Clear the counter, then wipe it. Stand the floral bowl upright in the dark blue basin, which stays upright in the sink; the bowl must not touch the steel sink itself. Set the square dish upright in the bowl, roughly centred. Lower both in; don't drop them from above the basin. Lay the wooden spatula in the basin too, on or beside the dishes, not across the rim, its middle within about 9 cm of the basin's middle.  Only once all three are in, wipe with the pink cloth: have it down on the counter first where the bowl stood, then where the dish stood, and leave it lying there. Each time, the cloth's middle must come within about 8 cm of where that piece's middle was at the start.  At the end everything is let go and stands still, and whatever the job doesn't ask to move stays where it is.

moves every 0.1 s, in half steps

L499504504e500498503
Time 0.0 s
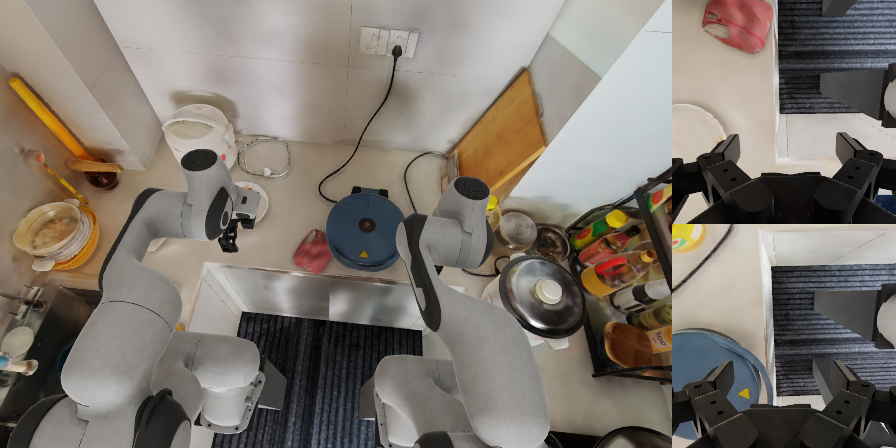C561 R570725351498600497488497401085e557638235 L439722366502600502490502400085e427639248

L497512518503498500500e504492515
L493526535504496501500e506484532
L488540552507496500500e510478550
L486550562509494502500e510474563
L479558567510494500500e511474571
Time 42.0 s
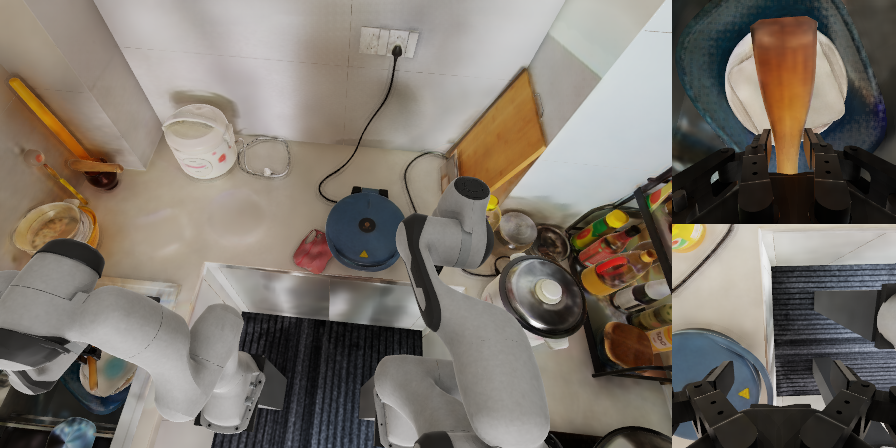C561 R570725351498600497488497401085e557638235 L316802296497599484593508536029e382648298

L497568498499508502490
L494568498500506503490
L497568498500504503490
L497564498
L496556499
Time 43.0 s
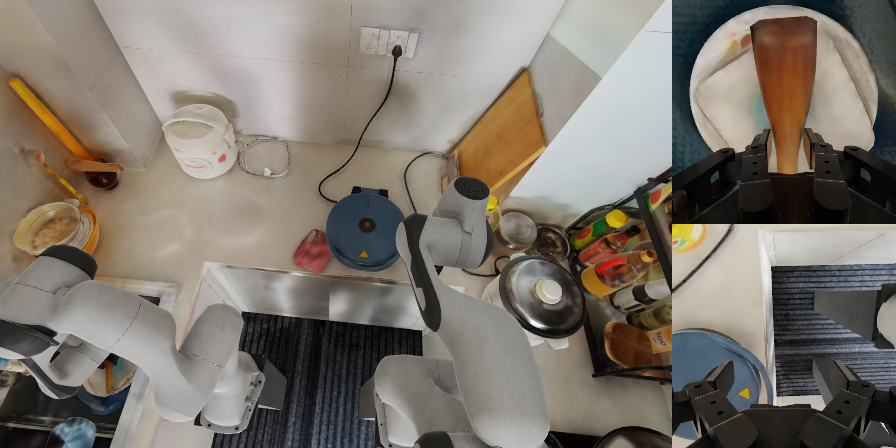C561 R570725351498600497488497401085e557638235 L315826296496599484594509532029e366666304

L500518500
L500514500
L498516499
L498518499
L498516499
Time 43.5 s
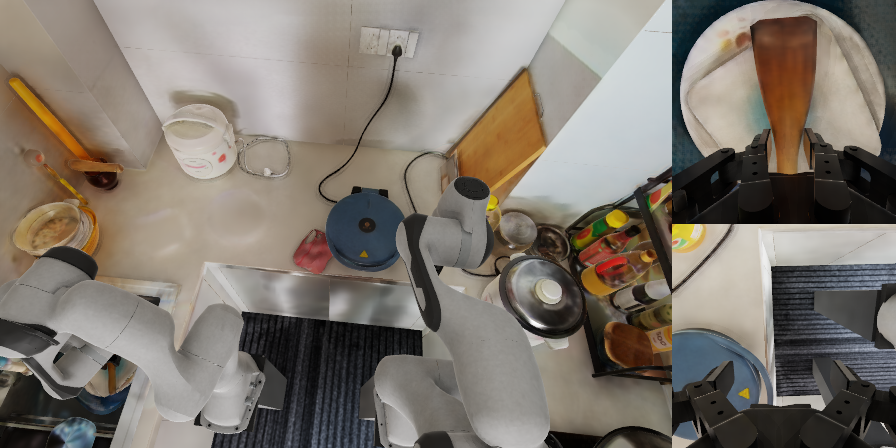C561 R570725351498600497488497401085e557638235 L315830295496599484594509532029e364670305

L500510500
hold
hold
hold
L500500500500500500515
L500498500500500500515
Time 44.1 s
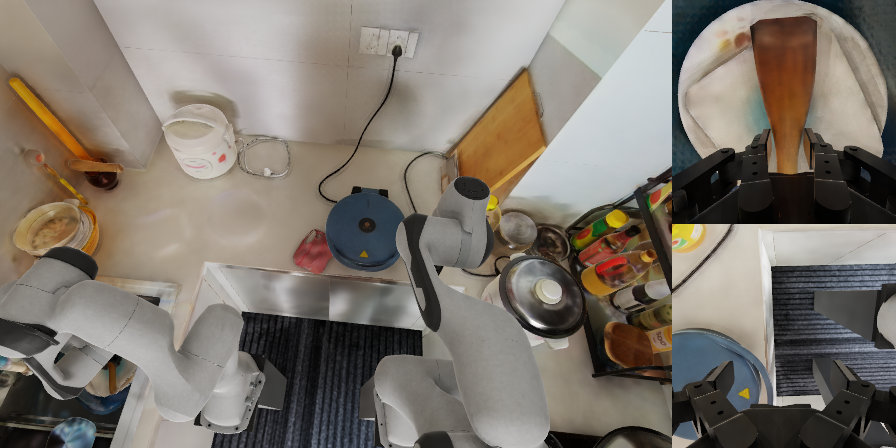C561 R570725351498600497488497401085e557638235 L315831295496599484594509532032e364670305

L500484500500500500515
L500470500500500500508
L501442498
L504426498
L504408505498500499505
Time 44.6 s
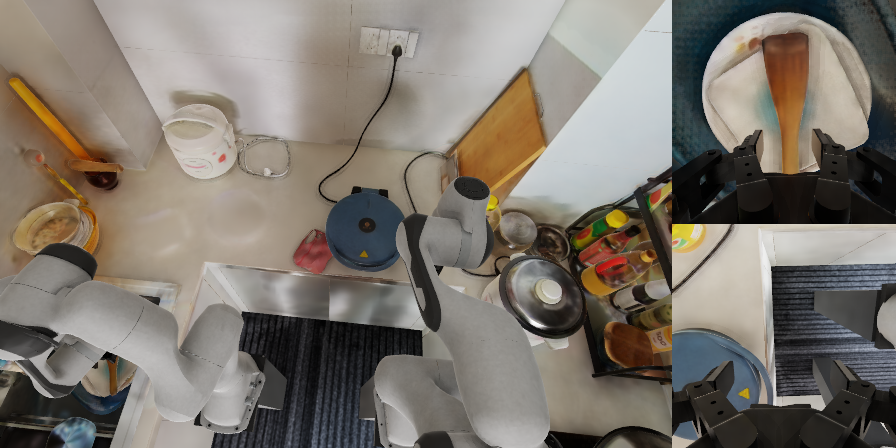C561 R570725351498600497488497401085e557638235 L315819296495599484594510532045e371660302

L506400515498500499505
L508398529498502499511
L509400537498502499507
L511406546498500499511
L508410552500498500507
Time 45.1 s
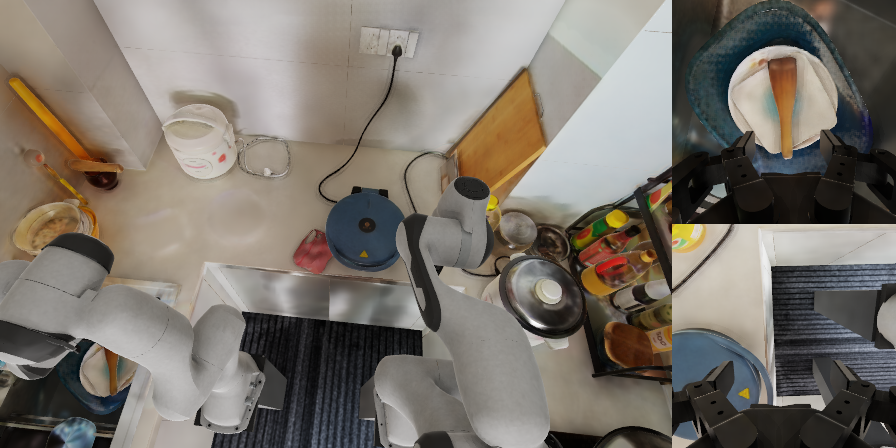C561 R570725351498600497488497401085e557638235 L316792306495599484594510532061e389644299

L511418561500500500512
L512426564498500499507
L509460537
L503490510
L500508490
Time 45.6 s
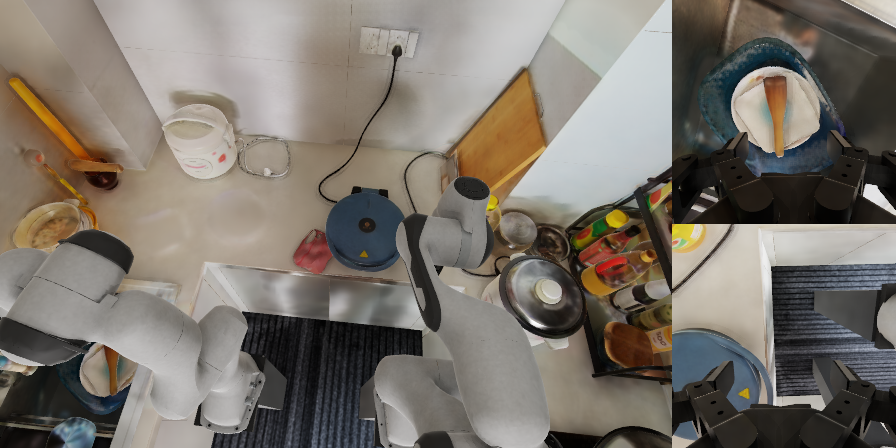C561 R570725351498600497488497401085e557638235 L317781316496598483594510532070e399638298

L498504496
hold
hold
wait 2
L504498508501502498500e503498500
L511498531501510498500e505498506
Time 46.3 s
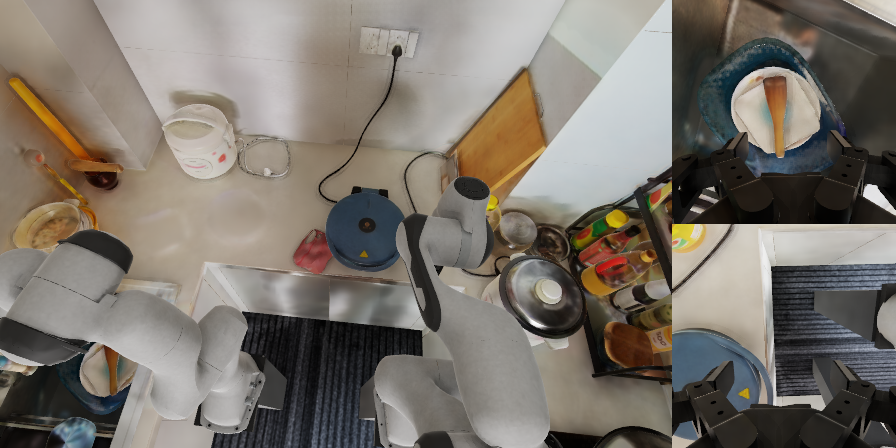C561 R570725351498600497488497401085e557638235 L317781317496599484595509530070e399638298

L522498567503518500500e511498516
L538498599503526500500e516498525
L555498622504536498500e520498530
L573496638502542497500e526498532
L592496653502548497500e533498535
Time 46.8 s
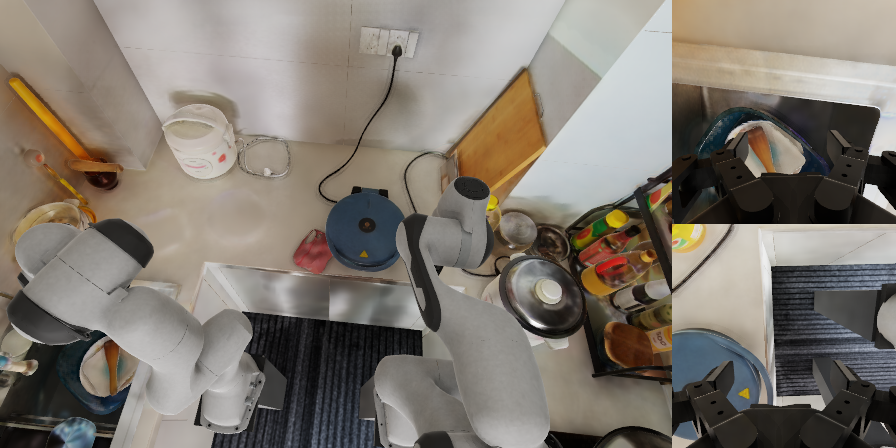C561 R570725351498600497488497401085e557638235 L332780347493599488600507497070e404638305

L617496660502554497500e539498537
L641494658504556495500e545498534
L664492647504560495500e551496529
L687492634502562494500e555496524
L706494616502564494500e557498521
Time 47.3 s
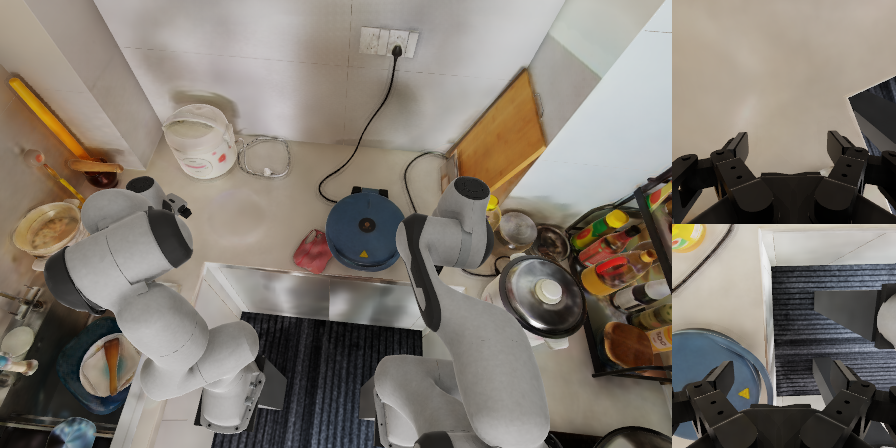C561 R570725351498600497488497401085e557638235 L376778388492600495581504442070e418637313

L719494596502566494500e559498515
L724492569502564494500e560496508
L726492543501562496500e559496502
L722494518501560496500e556498495
L712494495501558496500e552498492
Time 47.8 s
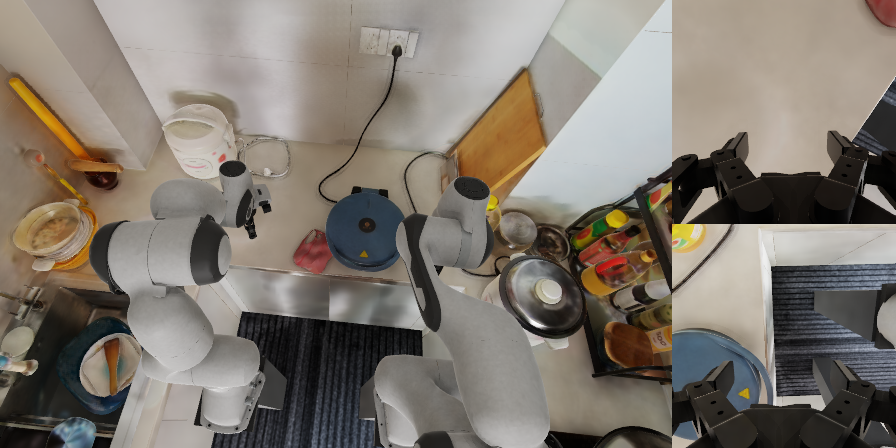C561 R570725351498600497488497401085e557638235 L432776402495600500538502407070e432636315

L695494478499554494500e545498487
L673494463499548494500e539498485
L651494457498544496500e535498484
L625496454500538497500e528498483
L597496458500528497500e521498486
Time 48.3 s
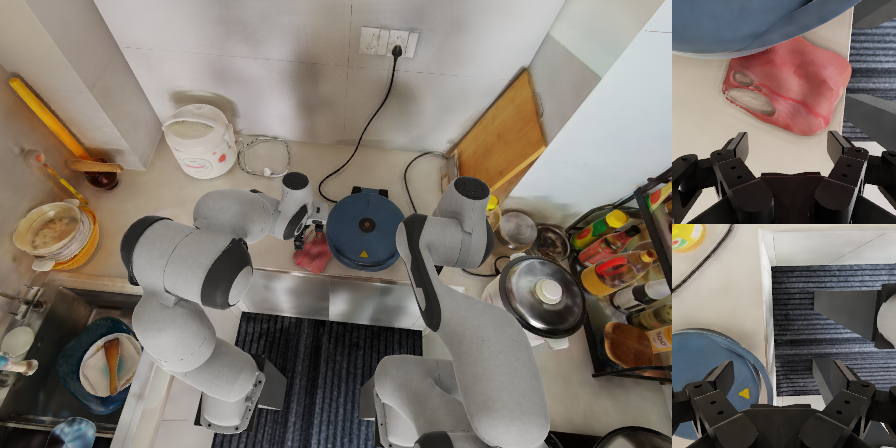C561 R570725351498600497488497401085e557638235 L478775392499600501492501400070e443636311

L564498468500520497500e513498490
L535498481501512498500e506498495
L509500494e501500498
hold
L496502502
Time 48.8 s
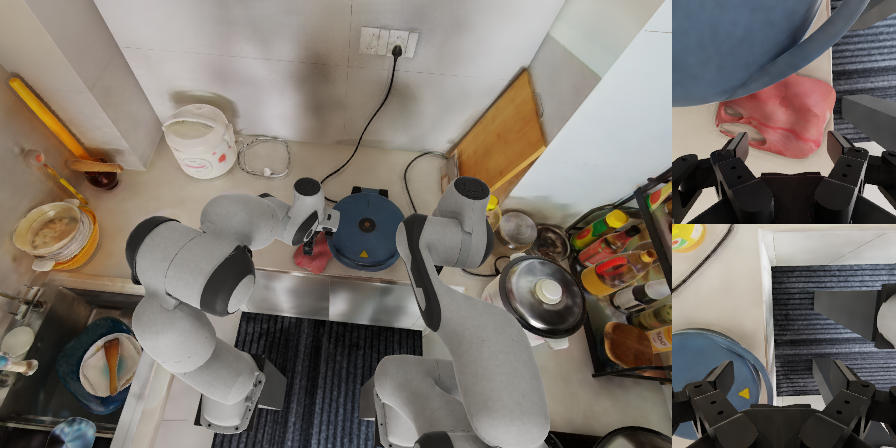C561 R570725351498600497488497401085e557638235 L487774387500600501483501401070e445636310

hold
hold
L499528502
L500556503
L502576501500502500500
L503570502
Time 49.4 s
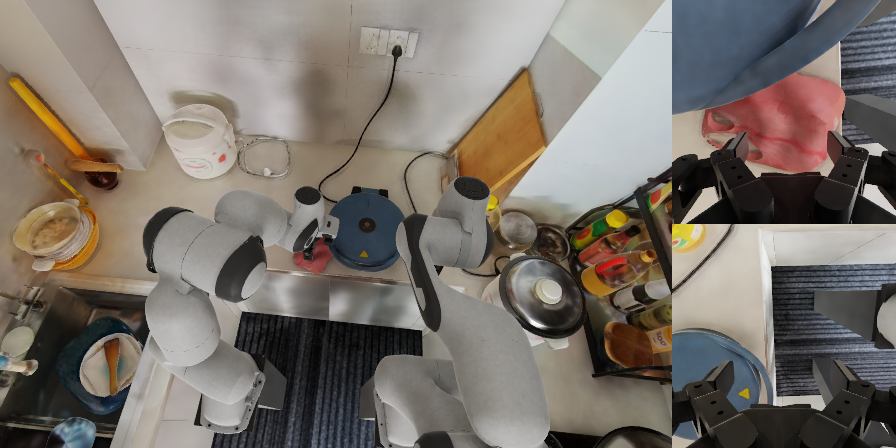C561 R570725351498600497488497401085e557638235 L487786387500600501482501402070e449639317

L504546505
L502534504
L496526505
L492526507
L476518515
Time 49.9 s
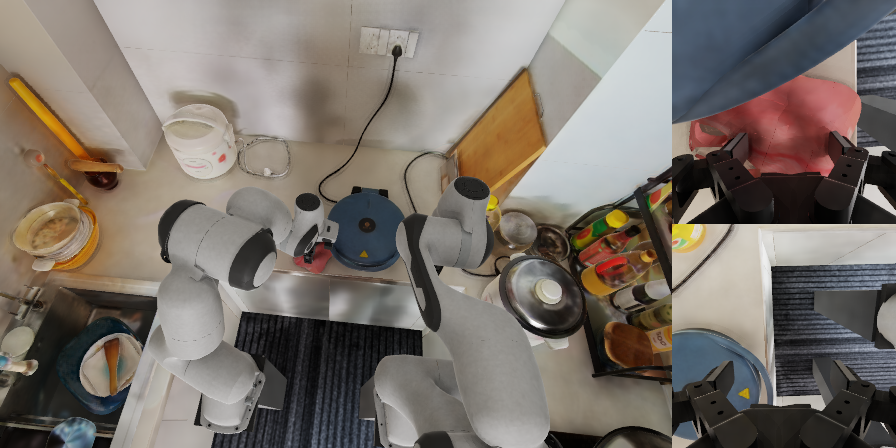C561 R570725351498600497488497401085e557638235 L486793388501600502482502402070e451643323

L464512518
L447508527
L441504531
L439506534
L440506532
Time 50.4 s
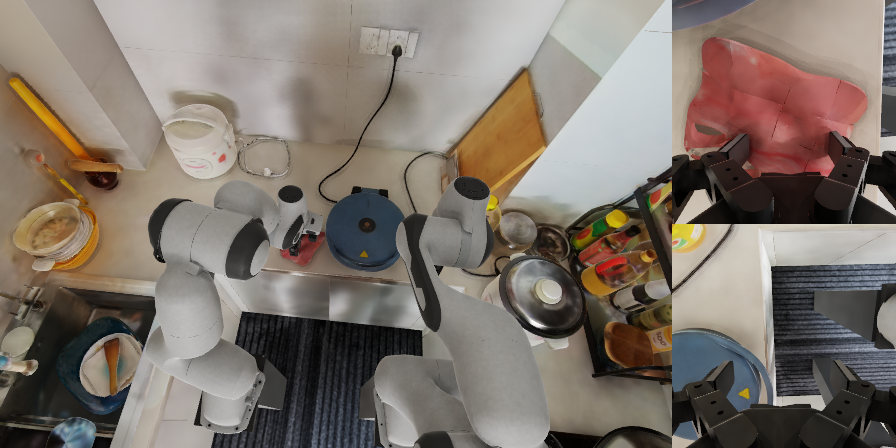C561 R570725351498600497488497401085e557638235 L473794396500600502482502402070e447644326

L441506531
L441506531
L440506532
L440508532
L440508532
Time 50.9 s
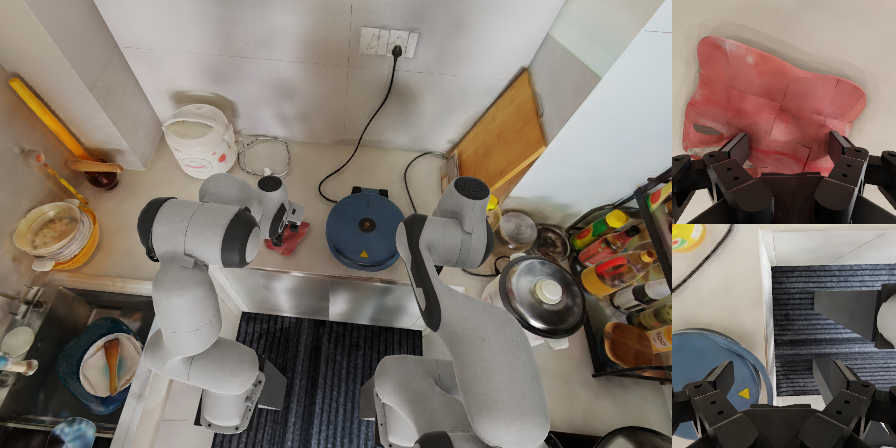C561 R570725351498600497488497401085e557638235 L457794404500600502482502402070e442645330

L439506531
L440506532
L441506531
L443506532
L441506531
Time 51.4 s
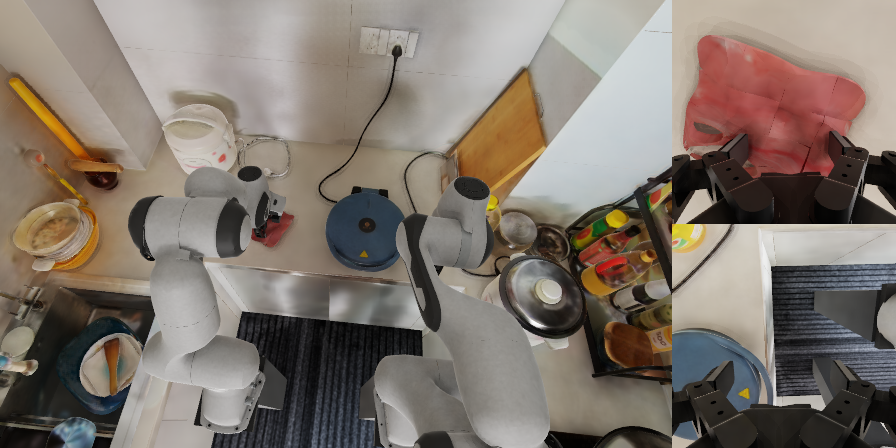C561 R570725351498600497488497401085e557638235 L441794413500600502482502402070e436647334

L440506532
L440506532
L440506532
L443506532
L467506517
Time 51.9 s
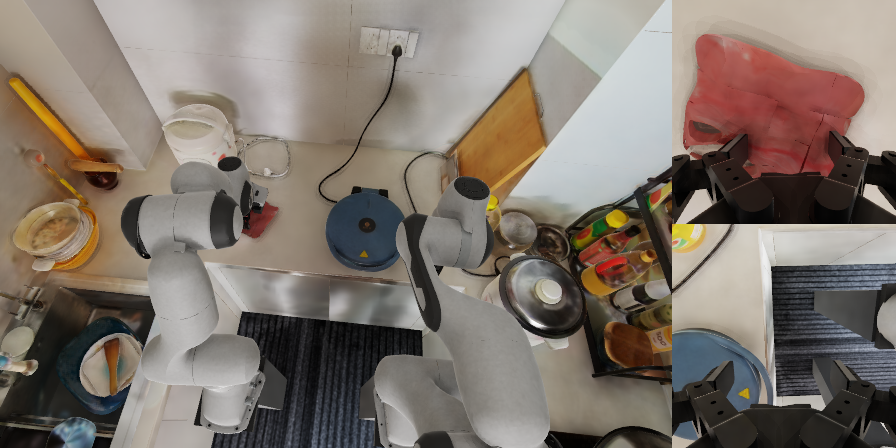C561 R570725351498600497488497401085e557638235 L426794421500600502482502402070e431650338

L472506517
L471506515
L461506521
L473506512
L487506508
